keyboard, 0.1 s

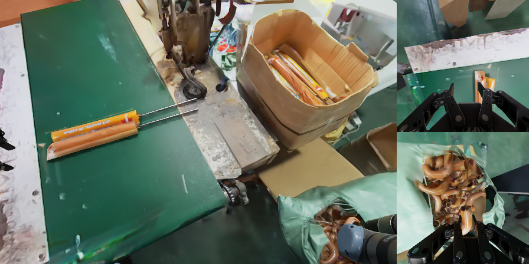R 526 813 58, -5 100 -1, -96 -5 -26, 29. L -551 585 249, 8 100 2, -32 0 95, 66. Camera 1080, 0 86 50, 100 0 0

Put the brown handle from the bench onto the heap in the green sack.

R> f6 x29
